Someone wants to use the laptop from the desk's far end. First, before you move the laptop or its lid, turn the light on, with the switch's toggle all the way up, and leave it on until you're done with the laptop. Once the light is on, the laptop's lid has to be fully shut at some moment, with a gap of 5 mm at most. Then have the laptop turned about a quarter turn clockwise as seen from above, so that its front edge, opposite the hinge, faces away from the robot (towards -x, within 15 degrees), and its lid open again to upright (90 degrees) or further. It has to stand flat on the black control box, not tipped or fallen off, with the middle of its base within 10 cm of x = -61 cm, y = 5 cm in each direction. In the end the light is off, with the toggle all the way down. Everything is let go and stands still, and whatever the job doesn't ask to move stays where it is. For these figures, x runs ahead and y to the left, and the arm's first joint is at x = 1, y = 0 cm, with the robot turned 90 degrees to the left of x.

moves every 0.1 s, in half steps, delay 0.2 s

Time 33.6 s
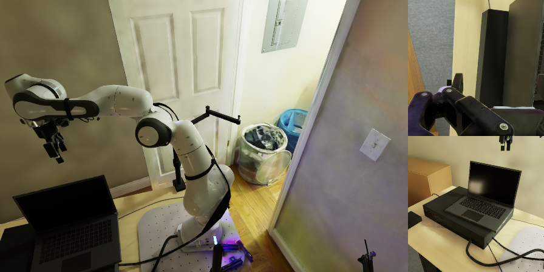C541 R356681422518597487535481408084e459633418

hold
R500528493503500501500
R498554485506502501500
R493594474509502504500
R494624466514502503500
R506622449520504506500
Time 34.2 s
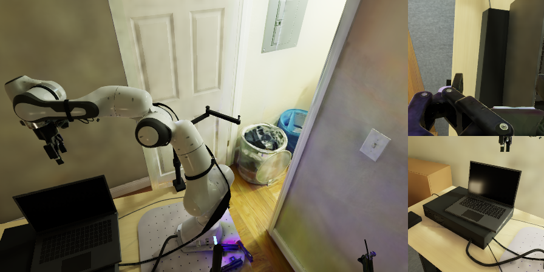C541 R356682421518597487536481409084e459634418

R520608434524506509500
R541562409528506511500
R557522397530506514500
R567498391534506517500
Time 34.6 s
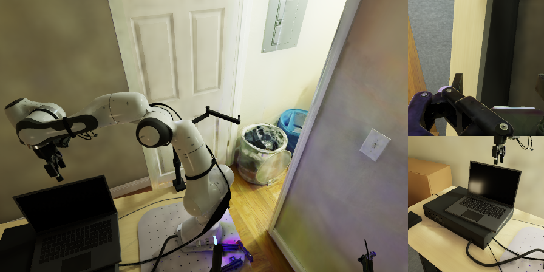C541 R352701413515598492537486408084e461632416

R573490385536508520500
R574502384539508521500
R573516385542508523500
R569534390542508523500
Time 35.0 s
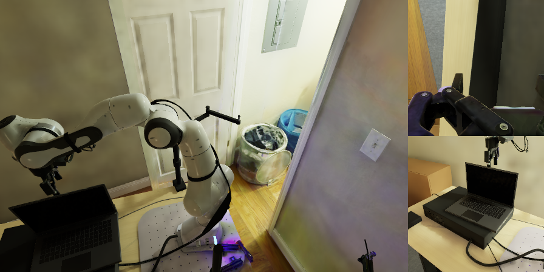C541 R356701395508600504538501408084e469624407

R565546395542506526500
R562562401542506526500
R557570406540504527500
R552584412539504525500
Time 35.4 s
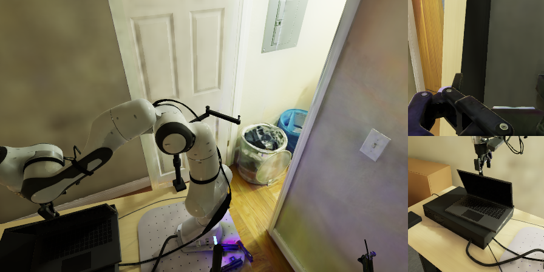C541 R363702377498597524537523410084e476619397

R548594417537504526500
R539602427530502522500
R533612435522502517500
R529614452512504509500
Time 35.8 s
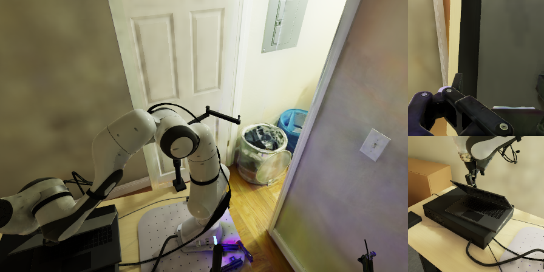C541 R368711362485588544533547418084e477619392

R525614464506506506500
R521606478501506502500
R519600486
R519596489e447534516
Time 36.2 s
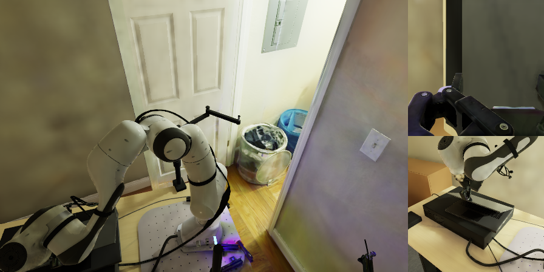C541 R371722353479584551531555422084e470622390

R519592489e448534518
R520578490
R523564495
R521548499
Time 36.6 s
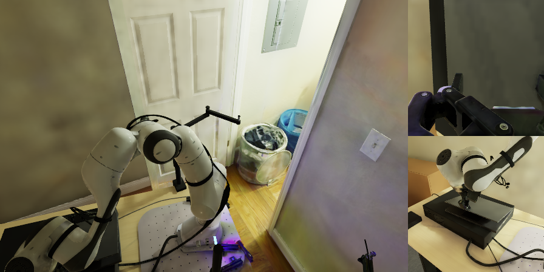C541 R371736350479583552530556423084e462627391

R520536502
R519532500e484512519
R519532500e482514520
R520528502
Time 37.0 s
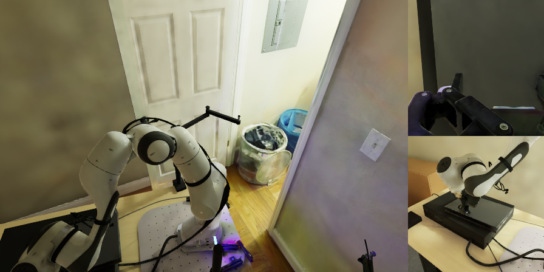C541 R371741350480583552530555422084e458630392

R519524505
R519518505
R519514505
R519512505
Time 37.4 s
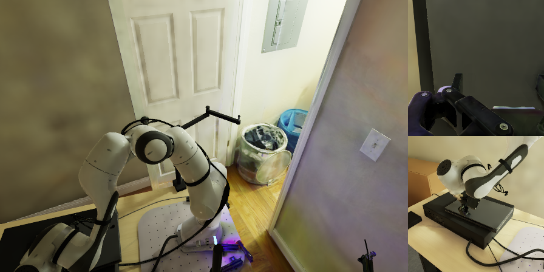C541 R371744349479583551530556422084e456631393

R518510506
R515510505
R512506504
R507504503
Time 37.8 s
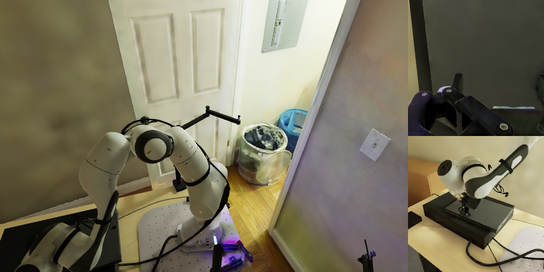C541 R373744350480584551529555421084e456632394

hold
hold
hold
R500502500
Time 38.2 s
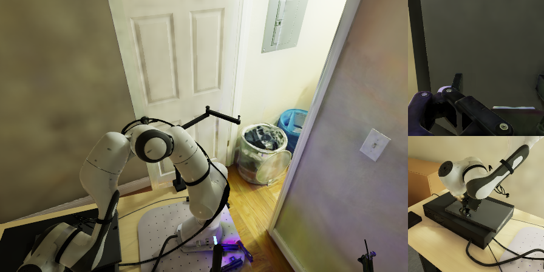C541 R374745350481584551529555421084e456632394

R500506500
R500506500
R500506500
R500506500
R500506500
R500506500
R500506500
R500506500
R500506500
R500506500
R501506502
R500506500
R500506500
R500506500
R502496496
R505486492
R512484474
R518480456
R520486448
R520494448e483516487
R514504461e475522494
R507514472
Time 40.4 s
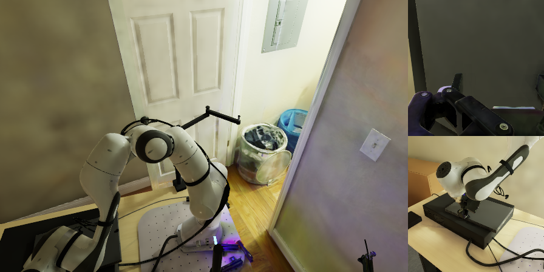C541 R376745345479584551529555422084e456632393

R494520487
R488520496
R485514502
R482506509e478522514
